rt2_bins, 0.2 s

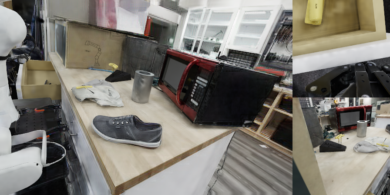R 35 399 -86, 14 -4 -99, -20 -98 1, 2. Camera 127 -662 311, 61 70 -37, 78 -59 19

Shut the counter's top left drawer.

0 145 128 128 126 118 128 249
